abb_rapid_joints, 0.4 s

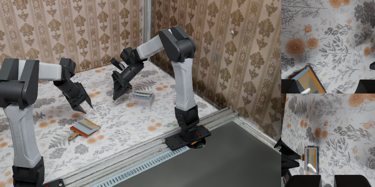R joints 11 103 66 -32 -46 6, 305 -117 80, 10 75 -65, 28 -65 -71, 0. L joints -36 101 71 -31 14 -40, 279 22 81, 24 -47 -85, -5 -88 47, 34. Camera -630 252 762, 74 -39 -55, -47 -88 0
T_ROB_R: MoveAbsJ [11.4,103.1,66.0,-32.1,-46.0,6.4], vmax, fine, tool0;
T_ROB_R: g_MoveTo 0.0;
T_ROB_L: MoveAbsJ [-35.7,100.9,70.7,-31.1,13.8,-39.8], vmax, fine, tool0;
T_ROB_L: g_MoveTo 33.9;

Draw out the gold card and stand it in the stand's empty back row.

T_ROB_L: MoveAbsJ [-34.2,89.9,59.2,-27.1,15.3,-17.0], vmax, fine, tool0;
T_ROB_L: g_MoveTo 34.0;
